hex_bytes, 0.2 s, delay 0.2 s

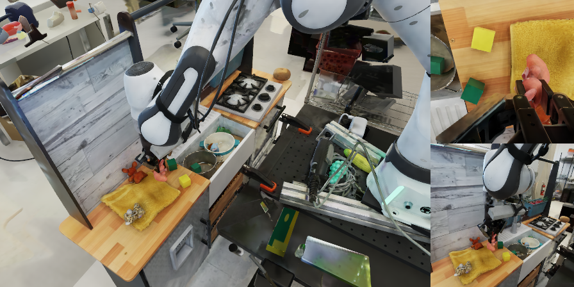R -173 707 603, 1 100 -1, -65 0 -76, 21. Camera 926, 0 71 71, 100 0 0

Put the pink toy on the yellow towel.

7E08B58268087F1894FFD
